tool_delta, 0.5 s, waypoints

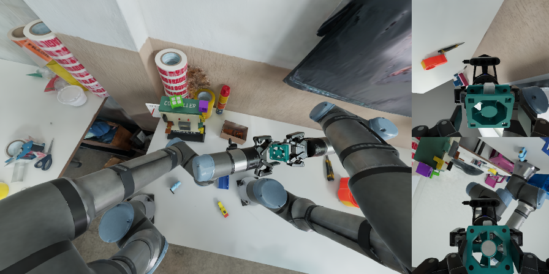R 326 441 128, -99 -4 -15, 12 46 -88, 60. L 305 431 122, 95 20 23, -11 -47 88, 78. Camera 762, 7 92 38, 100 -7 0

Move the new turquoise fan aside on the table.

R501499500501500500460 L498501464500500500501
